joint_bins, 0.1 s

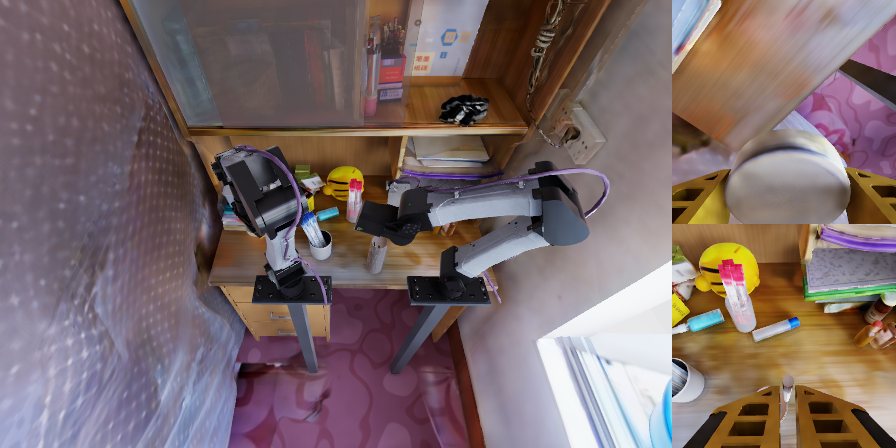R joints 77 65 37 -52 51 74, 166 -59 305, 78 -6 -62, -5 -100 4, 4. L joints 34 79 47 -59 -1 80, 169 327 241, -2 0 -100, -72 -69 1, 56. Camera -364 90 965, 60 0 -80, 1 -100 0

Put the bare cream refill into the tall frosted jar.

127 128 126 130 127 127 0 128 128 128 128 128 128 135
